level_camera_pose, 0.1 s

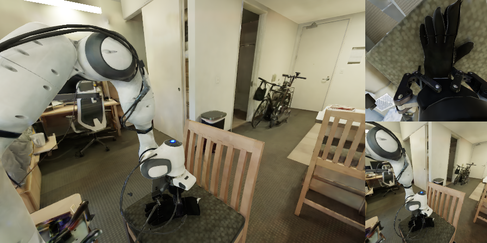R -42 618 507, -1 100 -2, -17 2 98, 87. Camera 658, -1 34 94, 100 3 0
R489654377499600498483502598087

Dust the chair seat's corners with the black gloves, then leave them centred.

R490655378500600499483501599088
